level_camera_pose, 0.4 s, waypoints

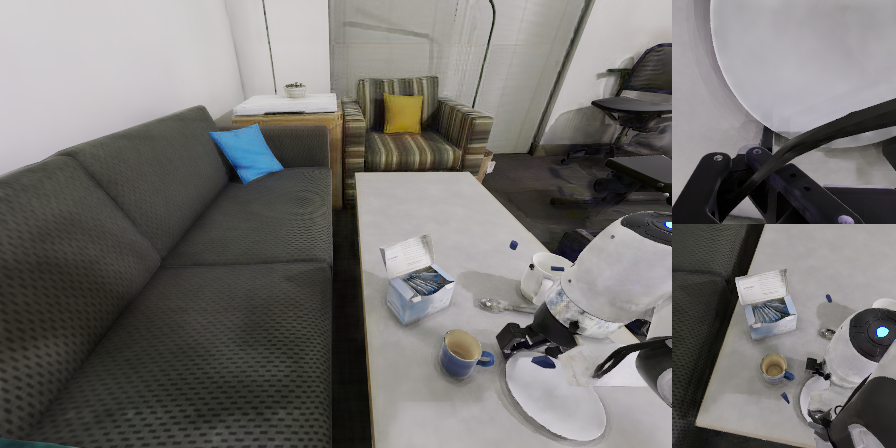R 363 506 299, 2 99 17, -100 1 5, 80. Camera 511, -1 55 84, 100 2 0
R591627325502599517400501505080

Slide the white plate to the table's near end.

R590624323502599517400500507080
